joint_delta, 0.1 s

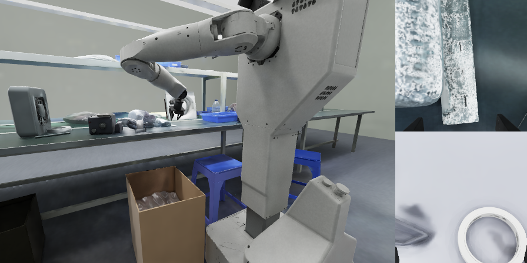R joints -108 -28 85 40 -97 -53 -12, 945 -254 595, 83 9 -54, 11 -99 0, 89. L joints 77 53 -97 -102 128 23 -59, 640 229 57, 46 7 -88, 7 -100 -4, 50. Camera -498 652 206, 86 -47 -20, -48 -88 0

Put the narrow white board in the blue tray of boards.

R500500500500500500500501 L460495534513481509504501
